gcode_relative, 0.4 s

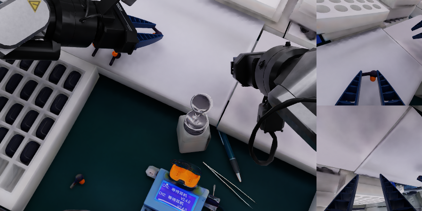R 542 -30 114, 44 29 -85, -52 86 3, 44. L 527 173 85, 56 -61 -55, -60 -77 23, 30. Camera 146 -20 861, 29 14 -95, 43 -90 0

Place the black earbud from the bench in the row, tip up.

T1 G91 G1 X0.0 Y0.0 Z0.0 A0.0 B0.0 C0.0 S44.8
T2 G91 G1 X-21.2 Y3.1 Z8.4 A-9.4 B27.6 C13.5 S19.2
